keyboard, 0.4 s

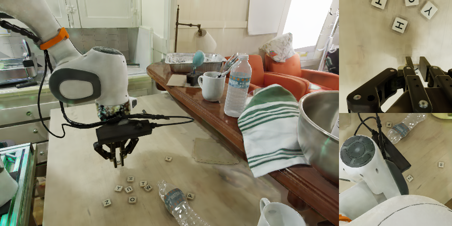R -148 437 496, -1 100 0, -90 -1 -43, 17. Camera 474, 1 46 89, 100 -3 0

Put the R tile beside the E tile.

> f7 x17
